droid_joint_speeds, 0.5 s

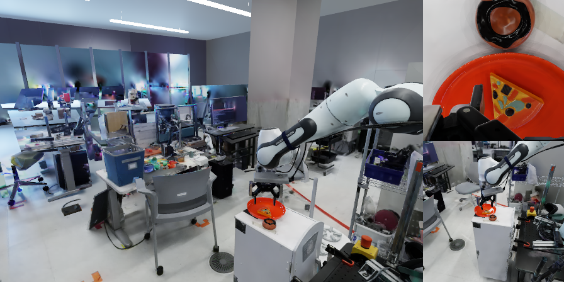R joints 21 20 -19 -115 8 133 41, 598 31 78, -1 1 -100, 69 72 0, 79. Camera -1 772 626, 77 -57 -27, -60 -80 0

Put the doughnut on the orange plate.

[0.06, -0.10, 0.00, -0.15, -0.04, 0.05, 0.16, 0.10]
